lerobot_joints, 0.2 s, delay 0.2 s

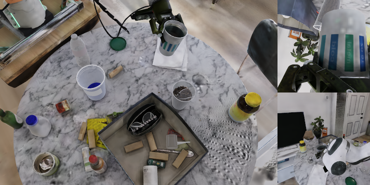R joints 79 47 -46 -111 -72 144 125, 633 269 202, 80 -46 -39, 39 89 -25, 82. Camera 914 -271 897, -29 34 -89, 76 65 0
{"j1.pos": 78.6, "j2.pos": 46.7, "j3.pos": -46.4, "j4.pos": -111.2, "j5.pos": -72.3, "j6.pos": 143.8, "j7.pos": 125.1, "grip.pos": 93}

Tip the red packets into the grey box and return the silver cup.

{"j1.pos": 73.6, "j2.pos": 44.6, "j3.pos": -48.2, "j4.pos": -112.9, "j5.pos": -75.5, "j6.pos": 148.5, "j7.pos": 114.4, "grip.pos": 93}
